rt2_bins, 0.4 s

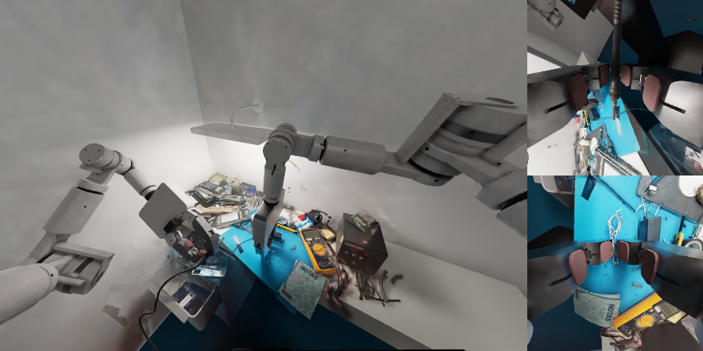R 434 -15 18, 13 4 -99, 87 -48 9, 15. L 341 165 115, -44 -75 -50, -24 64 -73, 25. Base. Camera 53 -2 580, 87 -1 -50, 0 -100 0

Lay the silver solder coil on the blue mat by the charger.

0 127 128 125 128 129 127 216 128 128 128 128 128 128 194 128 128 128
